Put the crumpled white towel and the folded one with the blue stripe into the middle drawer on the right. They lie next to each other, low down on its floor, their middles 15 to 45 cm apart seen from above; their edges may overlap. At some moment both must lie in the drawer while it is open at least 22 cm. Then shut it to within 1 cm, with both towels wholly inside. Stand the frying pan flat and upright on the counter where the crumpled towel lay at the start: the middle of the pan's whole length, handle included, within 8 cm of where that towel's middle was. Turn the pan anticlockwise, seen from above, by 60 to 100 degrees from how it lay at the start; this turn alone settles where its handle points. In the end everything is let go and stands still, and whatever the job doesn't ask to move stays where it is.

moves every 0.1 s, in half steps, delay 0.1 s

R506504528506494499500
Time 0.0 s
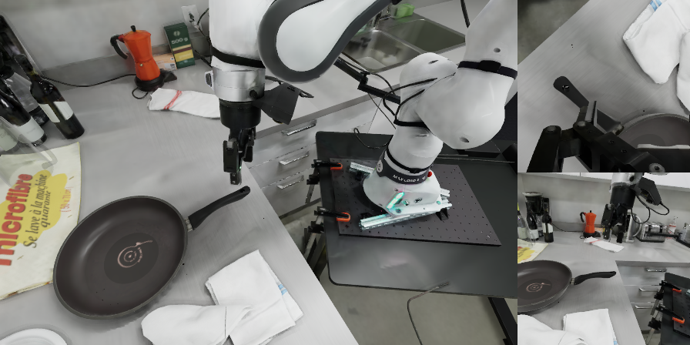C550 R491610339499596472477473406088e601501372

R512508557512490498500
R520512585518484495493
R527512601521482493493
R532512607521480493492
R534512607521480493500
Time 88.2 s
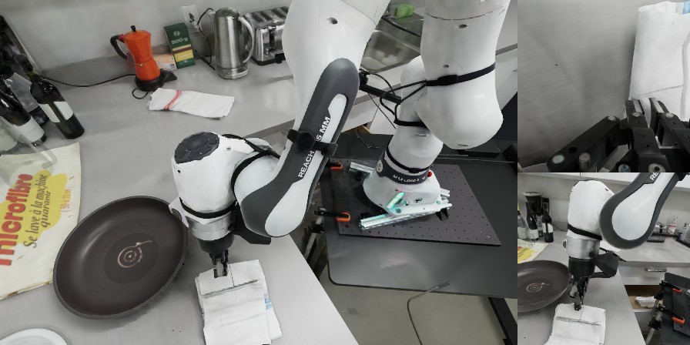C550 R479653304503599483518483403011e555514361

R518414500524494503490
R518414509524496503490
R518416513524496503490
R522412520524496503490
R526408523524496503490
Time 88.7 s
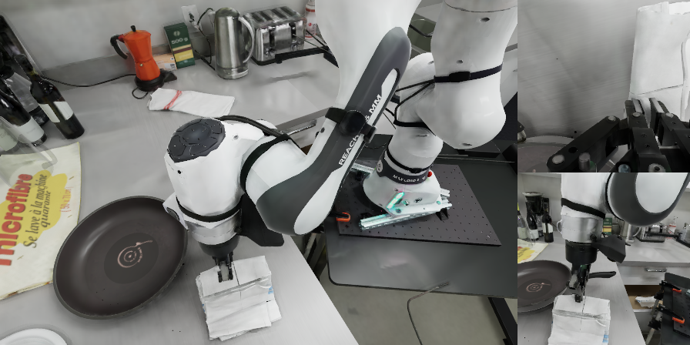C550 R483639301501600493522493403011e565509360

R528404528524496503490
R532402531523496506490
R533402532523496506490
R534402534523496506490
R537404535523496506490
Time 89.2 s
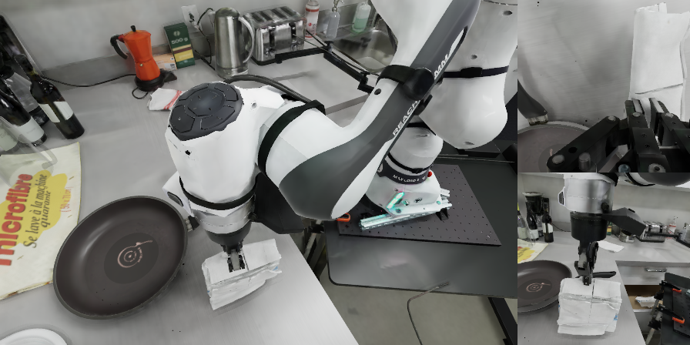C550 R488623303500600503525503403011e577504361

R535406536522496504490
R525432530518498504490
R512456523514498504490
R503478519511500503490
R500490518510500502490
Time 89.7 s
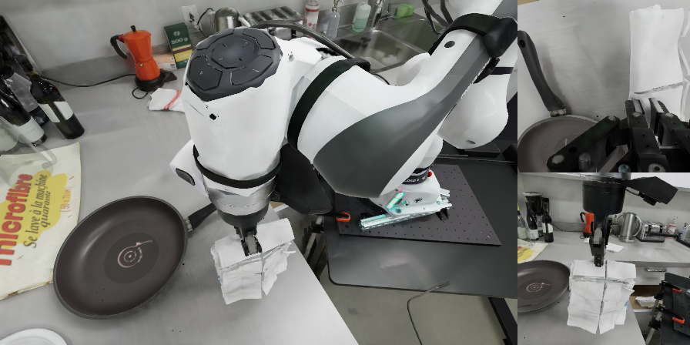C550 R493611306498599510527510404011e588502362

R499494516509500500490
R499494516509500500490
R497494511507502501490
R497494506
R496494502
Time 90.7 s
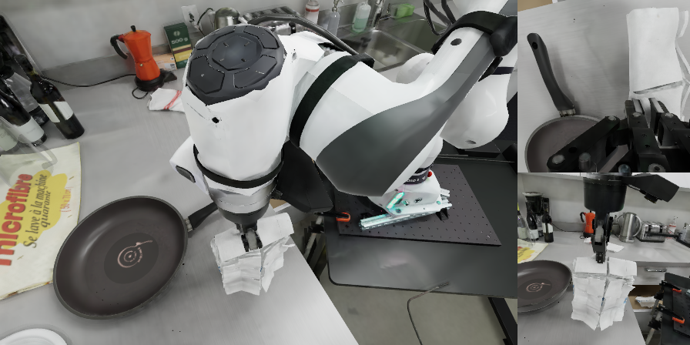C550 R493609308498599514527514405011e588502362

hold
hold
hold
hold
hold
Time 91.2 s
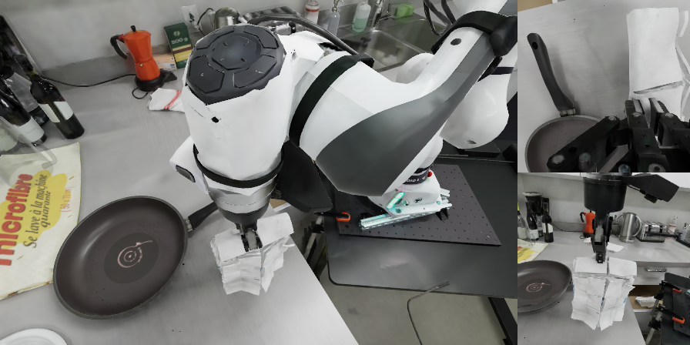C550 R493609308498599514527514405011e588502363

R510500527499496498490
R520500555499494498490
R527498572498490496490
R538496589496488497490
R545492594495488498490
R552492597494488497490
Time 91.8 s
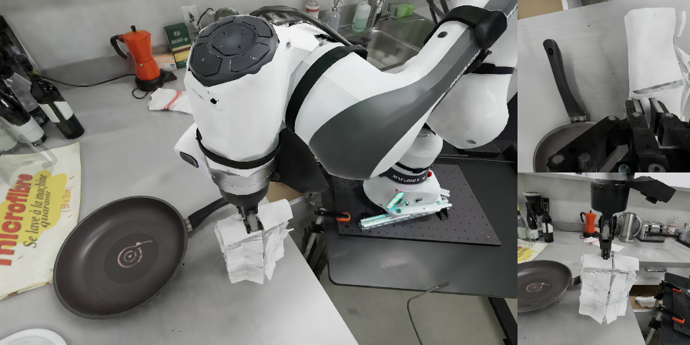C550 R494610318499599516529515406011e591502364

R546492578492490498490
R546494578493490499490
R548498581493488499490
R550500589496488500490
R544500574494490501490
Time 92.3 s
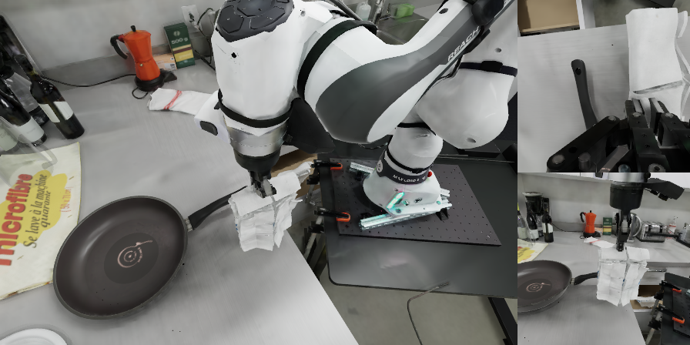C550 R500609333501599516534515407011e602501368

R542500575494490501490
R542500580495488503490
R543502590495488503490
R538502575495490503490
R535504579498490505490
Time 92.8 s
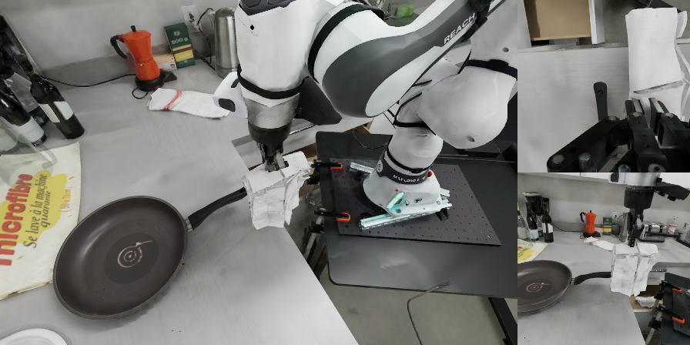C550 R505609347502599515538513408011e611502371

R533506584501490506490
R533508596504488507490
R525508582504490507490
R522510584505490509490
R518514585506490511490
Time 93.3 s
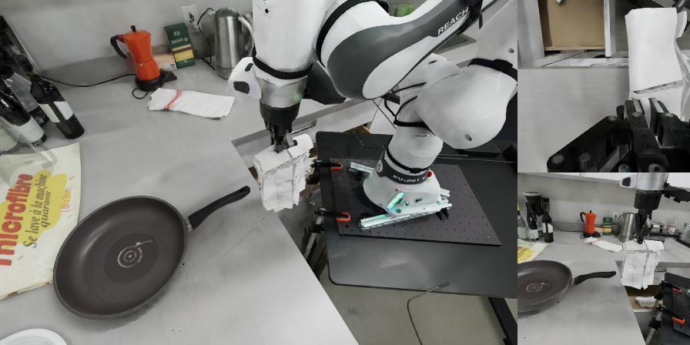C550 R510610362502598517540515410011e620504373

R518518594506488511490
R516516577504490512490
R513520579504490512490
R507524582507490512490
R504522568507490512490
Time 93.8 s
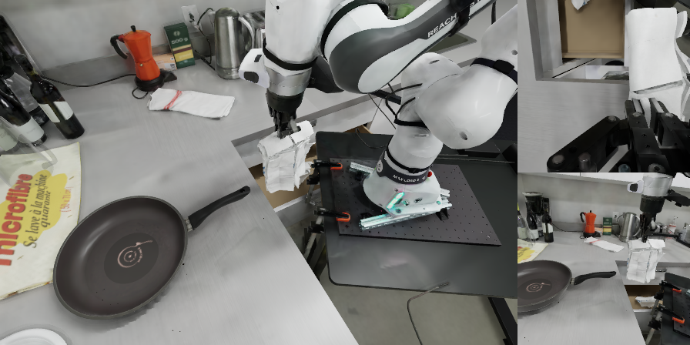C550 R513612376499598522542520412011e625505373

R503528573507492512490
R502530576508490511490
R499540584510490510490
R499548587510492510490
R497558583509492509490
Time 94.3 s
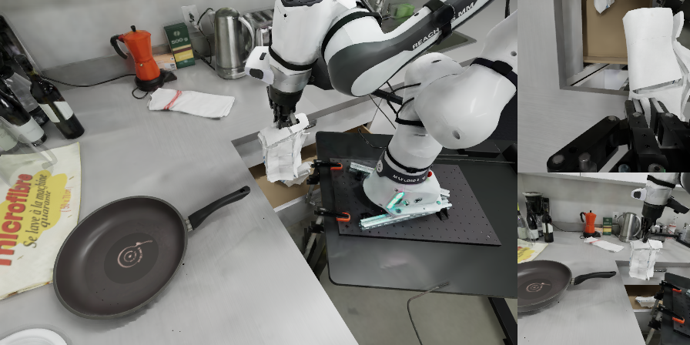C550 R513617391495596528543527414011e625505371

R495566580511492508490
R494572574510492506490
R494576569508494507490
R495584559505496504490
R499588553504496503490
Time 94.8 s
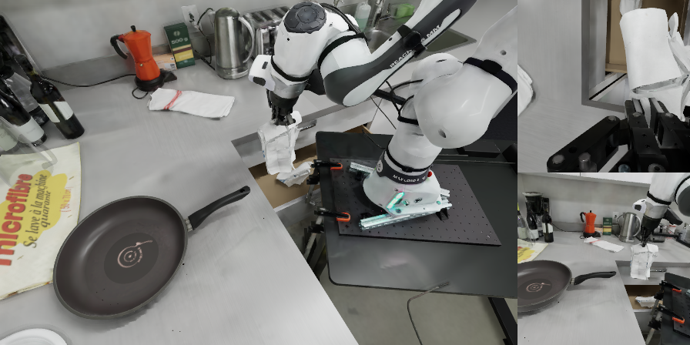C550 R512627406491593536545536418011e615503369

R498594544
R497596538
R495598532498498501490
R491598530496498500490
R488600524492498498490
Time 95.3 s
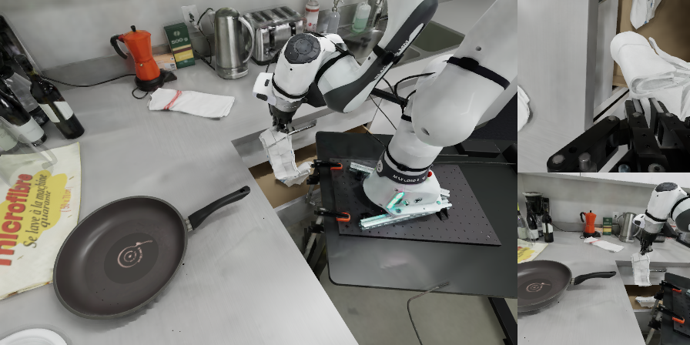C550 R514643417492591539546539420011e596501373

R486602521489496497490
R486604516486496496490
R487606514485496497490
R488608511485496497490
R490610510484496499490
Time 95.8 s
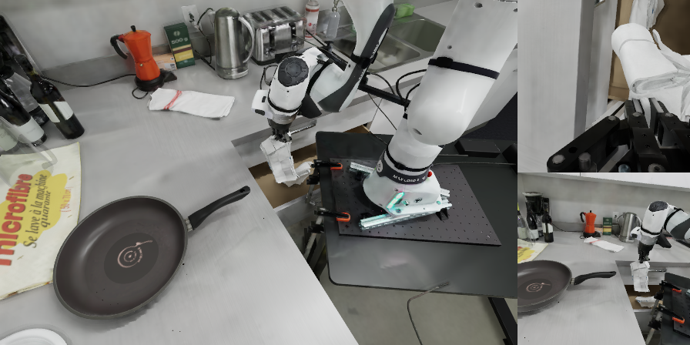C550 R514660424495592538549536421011e576506386

R489610506484498499490
R490610503483498498490e397572566
R490610498483498498490e403576560
R490610494483496498490
R489610488482496500490
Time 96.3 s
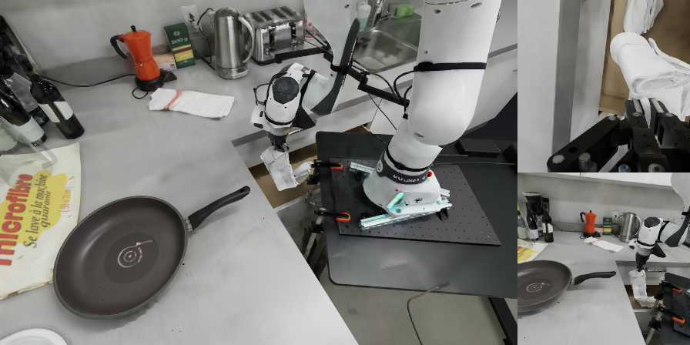C550 R514678429498594535552531420011e559516398

R489610483480498501490
R490610481480500501490
R491610480479500502490
R492610477480500504490
R492610472478502505490
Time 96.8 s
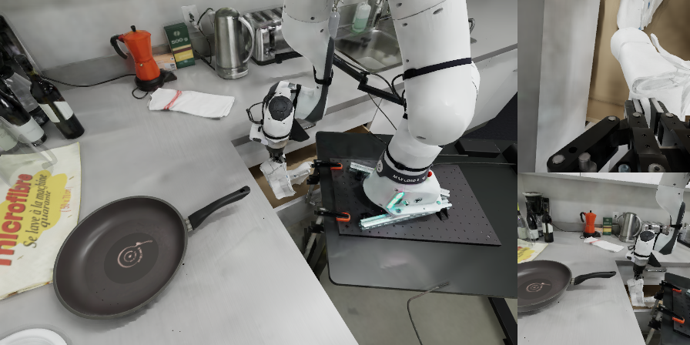C550 R513696431499595532554527421011e546531407

R494608467479502507490
R494608463479504507490
R493606465480504506490
R490604469483506507490
R486600478490504507490
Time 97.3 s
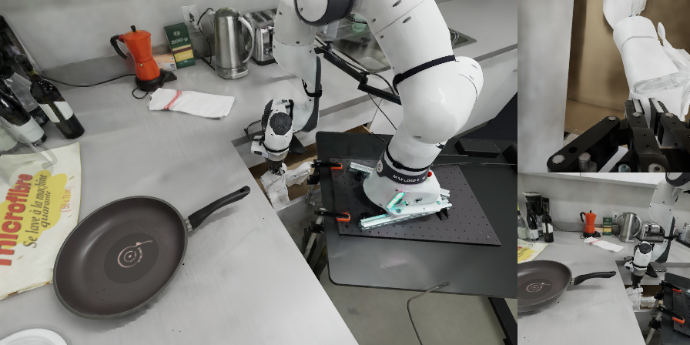C550 R513715430497596526554524419011e540548417

R484596483498504510490
R483592489503504510490
R480590492504504512490
R479588495506504511490
R479588500506506511490
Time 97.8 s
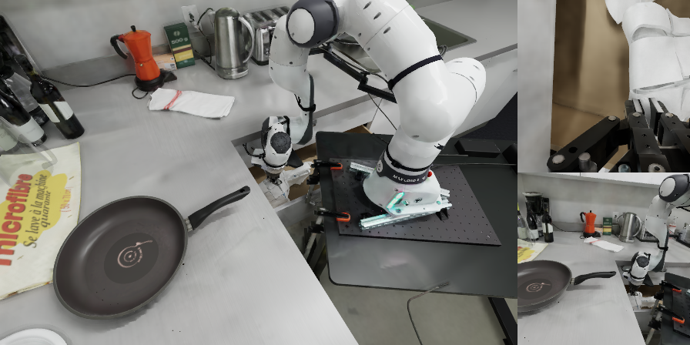C550 R511732433492594532553531421011e538564424

R479586502507508512490
R478586505507510512490
R484562495502508508490
R486556494499510507490
R485550497498510508490
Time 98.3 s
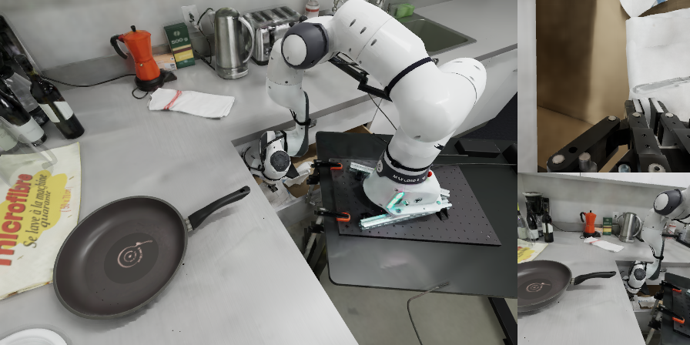C550 R507746439488590542548542423011e537578425

R486546499498510508490
R491536491497508506490
R494532489494508506490
R495528487494508506490
R495526487494506506490
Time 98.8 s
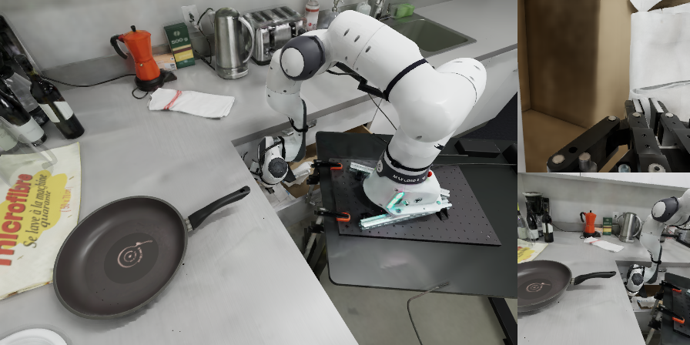C550 R504752443486588546544547423011e537585426

R497524486493506504490
R499524485493506504490
R499522485493506504490
R499522485491506505490
R501518481491506505490
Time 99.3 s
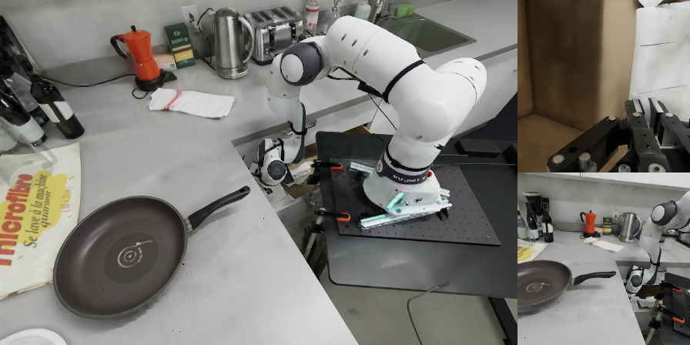C550 R503755445485587548542549424011e537589426

R502514478490506503490
R505510475492506502490
R506508472491504500490
R506506472491504500490
R507504471491504500490
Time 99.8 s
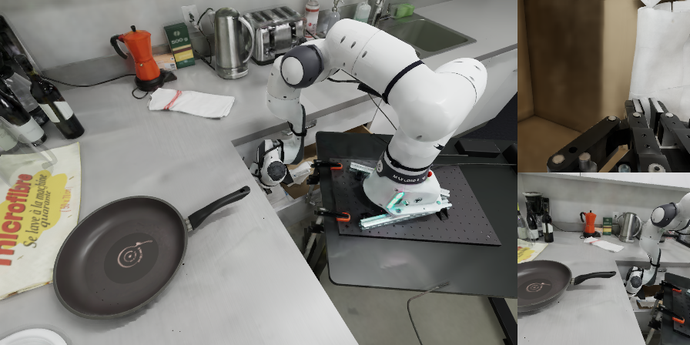C550 R502757446484586548540550423011e538591426

R507504476491504500490
R509502482493502499490
R509498486
R507496492
R503496494
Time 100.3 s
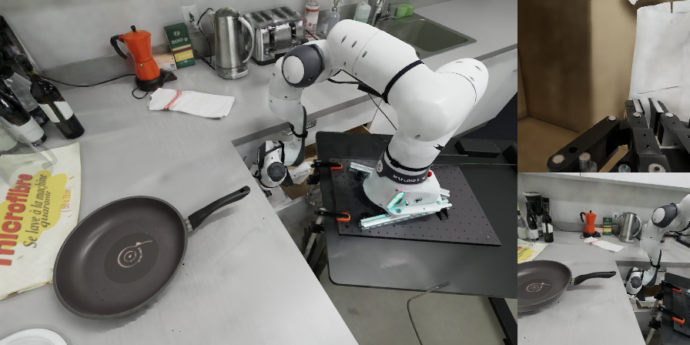C550 R503758443485588546538548421011e539592427

R501494497
R500494500
R500494500
R499494503
R499494503
R499494503
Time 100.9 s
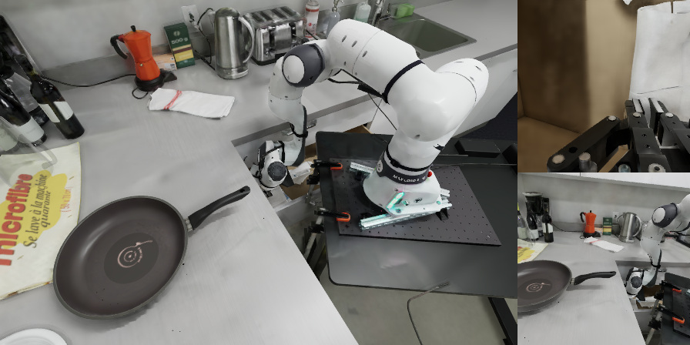C550 R503758442485588545538547420011e539592428

R501496502
hold
hold
hold
hold
R501502502500500500535
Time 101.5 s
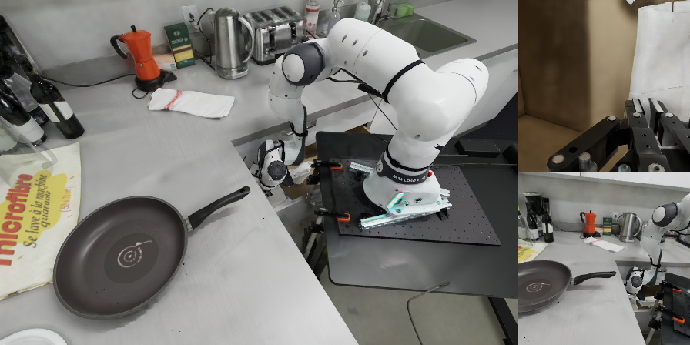C550 R503757442485588545539547421011e539591428

R501502502500500500535
R501502502500500500534
R500502500500500500525
R498500501500500500516
R498500501500500500507
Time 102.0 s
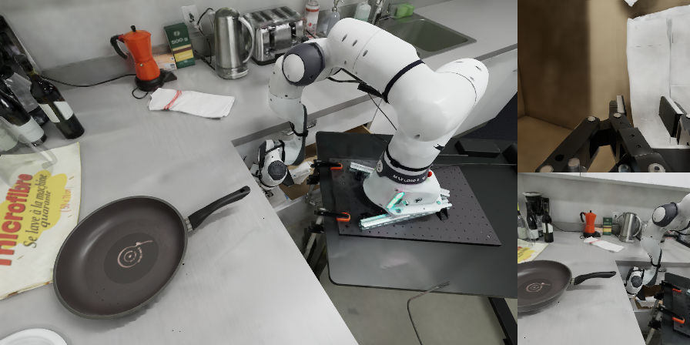C550 R503757443485588545539547421043e539591428

R498500501
R498500501
R497500499
R497500499
R498500501
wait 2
R508476489501490493500
R519452476502480483500
R530428463503468476500
R539410454503462471500
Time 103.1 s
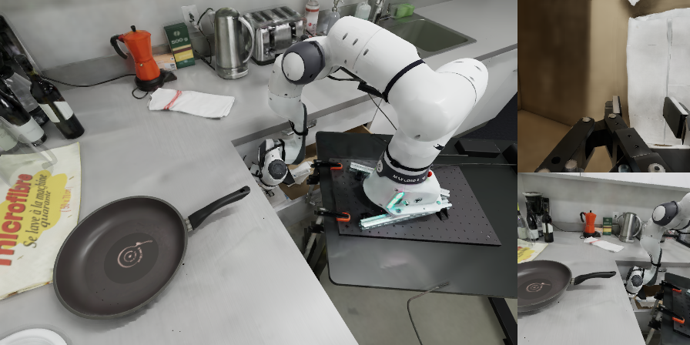C550 R504755441485589543546545424047e538588427

R540410452499458473492
R539416454498456474492
R540428456493456474487
R540436456491454475493
R537444455492454477489
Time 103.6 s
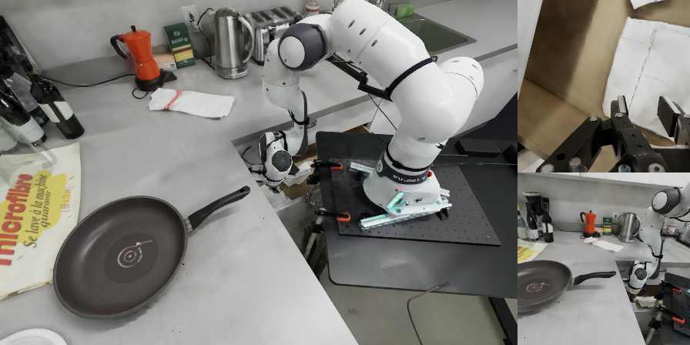C550 R509743432488592537572533440034e534574421

R534446453492452477494
R528450447492450481488
R525450444492448484493
R520452440491448487488
R518454436490448490494
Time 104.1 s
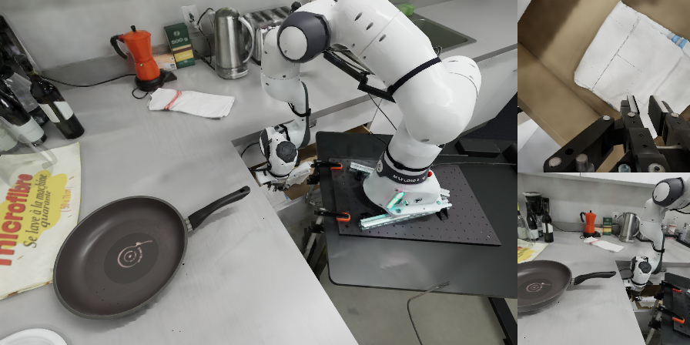C550 R514735422491596526591519464018e532565416

R515454435489448492490
R513456434489446492494
R511460431489446492489
R507464428489446492494e510468497
R510472420490448494495e508476498
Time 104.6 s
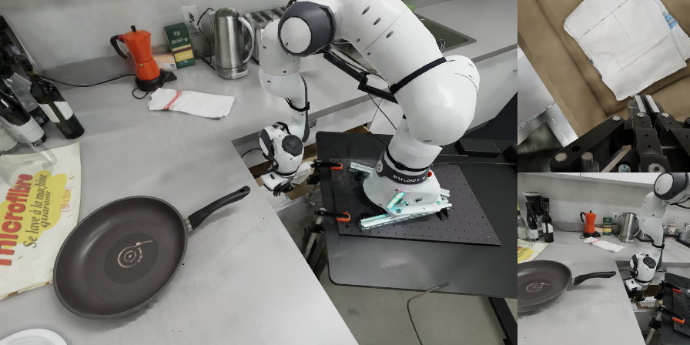C550 R518728410491599514599510495003e531559412

R516478415490448494500
R523486411490450494500
R524492413493452495500
R514496436495464498500e499498498
R509508445496468497500e497512504
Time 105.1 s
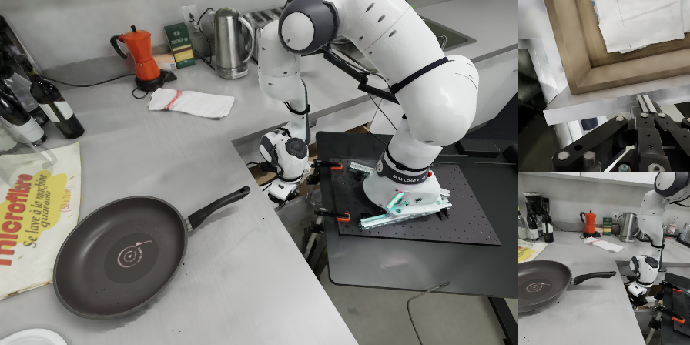C550 R522726394493600505596505526000e530558409

R506520456496472497500
R506526469499478498500
R504536478499486498500
R499540485500492500500
R491544491502494499500e498544522
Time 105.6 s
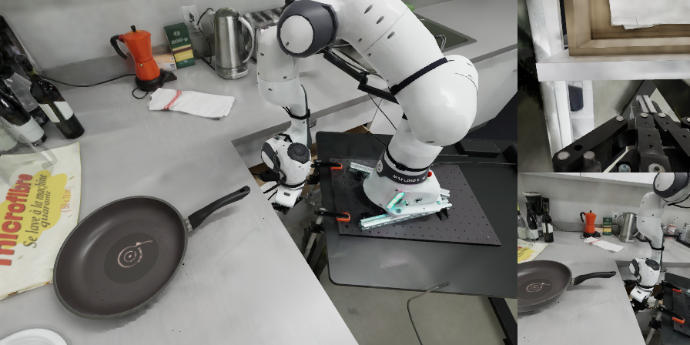C550 R525727387496600501591503542000e529559408

R486544494e500544525
R484542495
R485540497501498502500
R486540499
R486538499
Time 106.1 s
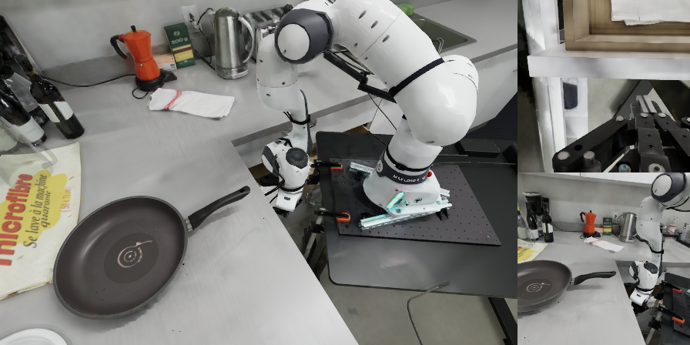C550 R526731386497600501589502546000e528563409

R486532499
R486528499
R486522499
R487520500
R487518500
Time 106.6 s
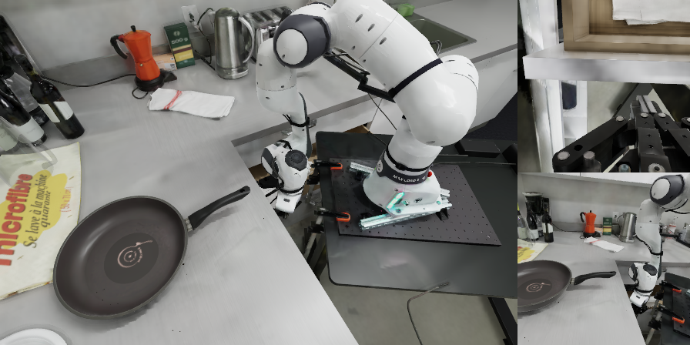C550 R526733386497600501589502546000e528566409

R487518500
R490516498
R495512498
R497506499
hold
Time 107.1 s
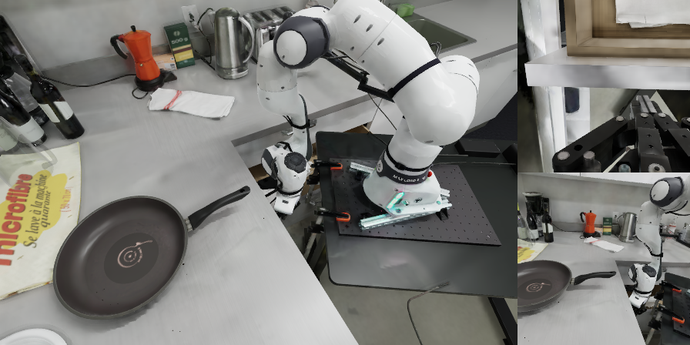C550 R524735386496600502589503545000e528568411

hold
hold
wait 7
R489498522501510502500
R478498543501520506500
R468498567502532508500
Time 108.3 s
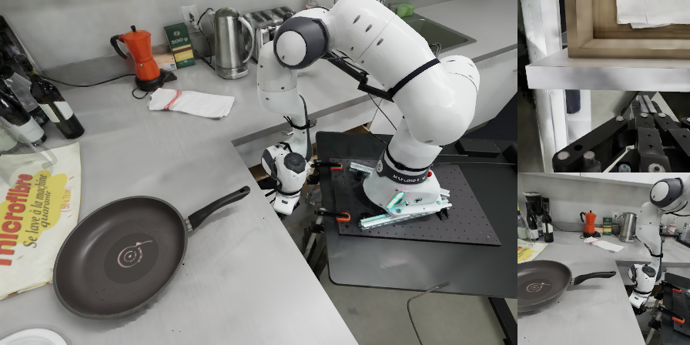C550 R523736387495600502590503544000e529568412

R463498583501540511500
R457498593502546512500e556504579
R448500611503548514500e559506582
R444502620507550517500
R443506623509550518500
